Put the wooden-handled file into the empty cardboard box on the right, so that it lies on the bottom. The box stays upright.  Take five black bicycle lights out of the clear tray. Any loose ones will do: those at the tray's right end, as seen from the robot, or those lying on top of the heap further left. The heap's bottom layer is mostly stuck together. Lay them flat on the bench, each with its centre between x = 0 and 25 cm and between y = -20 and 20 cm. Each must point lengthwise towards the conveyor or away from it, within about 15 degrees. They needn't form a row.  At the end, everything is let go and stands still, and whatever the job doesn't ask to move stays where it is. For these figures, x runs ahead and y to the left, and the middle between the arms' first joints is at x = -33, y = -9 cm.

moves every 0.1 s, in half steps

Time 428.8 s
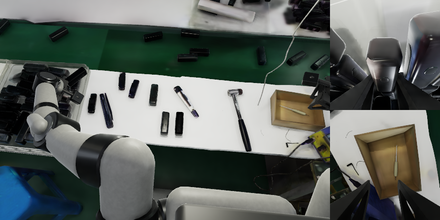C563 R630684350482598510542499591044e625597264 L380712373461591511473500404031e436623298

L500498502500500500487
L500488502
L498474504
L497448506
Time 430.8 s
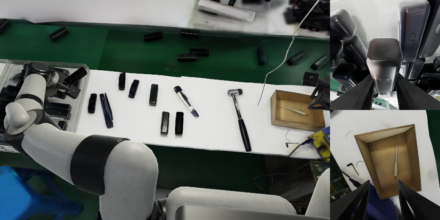C563 R630684350482598510542499591044e625597264 L383700372461592511470499405031e429610293

L563498490502526500490
L579492490504534500490
L601494482504542500490
L613494479504546500490
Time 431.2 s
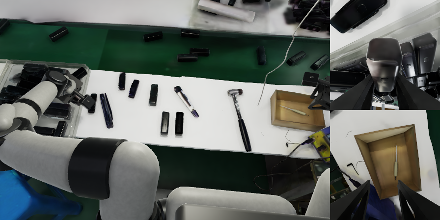C563 R630684350482598510542499591044e625597264 L403701367466592520447499415031e424603286

L620496478504548500490
L619494483504548502490
L619494483504550502490
L625496482504550500490
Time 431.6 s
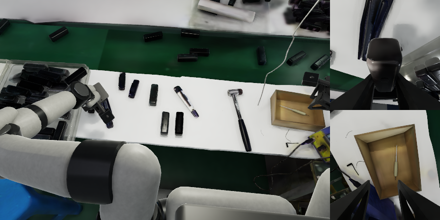C563 R630684350482598510542499591044e625597264 L425702363474592530424499436032e423598282

L625498482502550498490
L627500480502550498490
L631500479502550500490
L642504476502552498490
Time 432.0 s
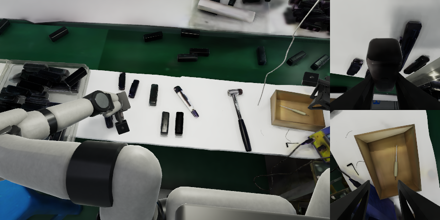C563 R630684350482598510542499591044e625597264 L452702357486591539405499468032e424597282

L647504478500554496490
L642504476500554498490
L621520482500546498490
L603540484500540496490
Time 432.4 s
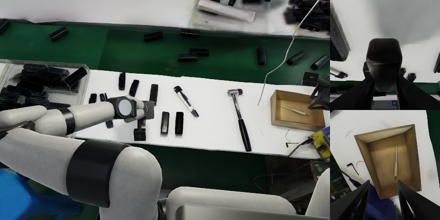C563 R630684350482598510542499591044e625597264 L474704353498591541400499498032e426601286

L561554490500522496490
L527564487498508498490
L510550495
L512534499
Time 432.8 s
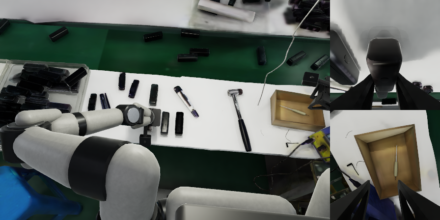C563 R630684350482598510542499591044e625597264 L481715351502592540400500507031e429609289

L512516501
L508506503
L506500503
L506500503
L506500503
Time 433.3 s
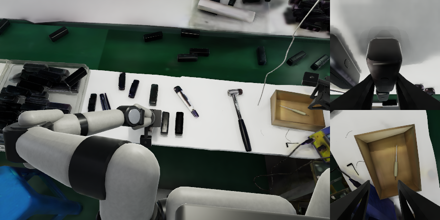C563 R630684350482598510542499591044e625597264 L482716351503592540400500507031e430610290

L506500503
L504500504
hold
hold
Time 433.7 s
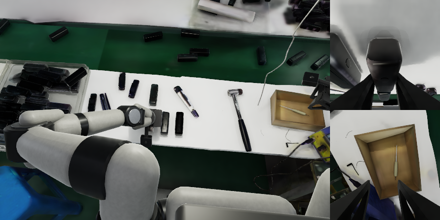C563 R630684350482598510542499591044e625597264 L482716351504591541400501508031e430610290

hold
L502500500500500500518
L500500500500500500518
L500500500500500502514
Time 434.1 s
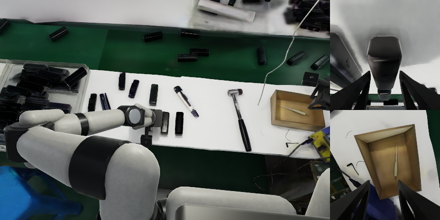C563 R630684350482598510542499591044e625597264 L483716351504591541400501508047e430610290

hold
hold
hold
hold
hold
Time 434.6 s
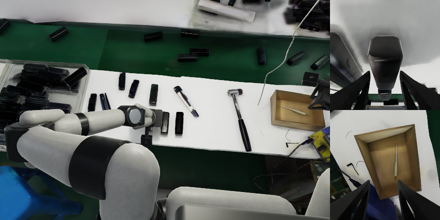C563 R630684350482598510542499591044e625597264 L483716351504591541400500508047e430610290

hold
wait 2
L498486500
L494470501
L486442499
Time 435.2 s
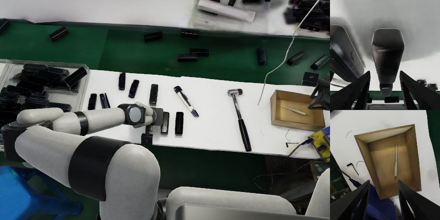C563 R630684350482598510542499591044e625597264 L483712352504591541400501509047e429607289

L474426497
L431432495
L397442490498498500500
L366470481496496500495
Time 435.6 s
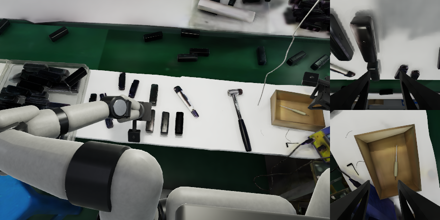C563 R630684350482598510542499591044e625597264 L474701351504591541400501509047e425597283

L357488480496496502495
L359498479
L357500476
L361500477496498500500
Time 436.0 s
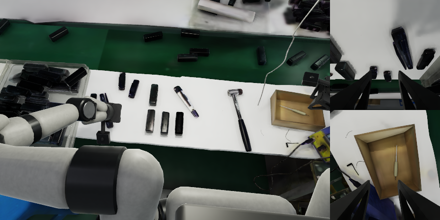C563 R630684350482598510542499591044e625597264 L444699347504592540400500508043e422589274

L361500475494498501500
L363498475
L364494481498498500500
L366496481
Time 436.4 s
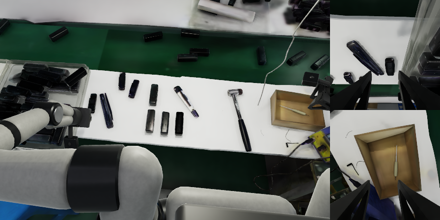C563 R630684350482598510542499591044e625597264 L417700343503593537400501508043e421589272

L365496479496496500500
L382506483
L398516486
L451534491
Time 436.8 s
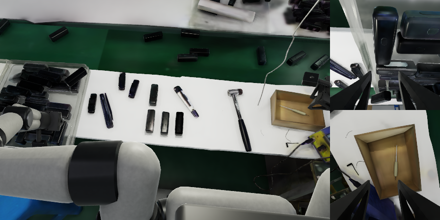C563 R630684350482598510542499591044e625597264 L393701339500593536400498505043e420593274

L490544497
L510528503
L508508503
L498496502
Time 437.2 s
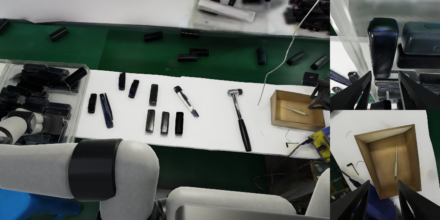C563 R630684350482598510542499591044e625597264 L394707339502594535400500506043e420597276

L498494504
L498494504
L496494504
L498496504
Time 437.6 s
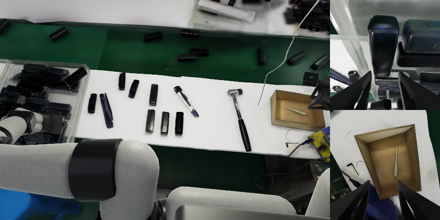C563 R630684350482598510542499591044e625597264 L394706339503594535400500506043e420597276

L498498500
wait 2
L504500500498506500500
L510502501500510500500
L508510501500506500500
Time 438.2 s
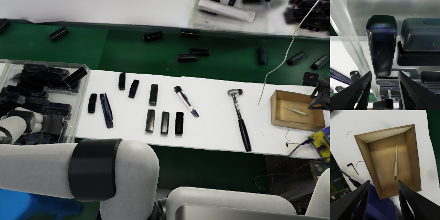C563 R630684350482598510542499591044e625597264 L394706339504593535401500510043e420598276

L504518500
L504524500
L508526499
L508524501
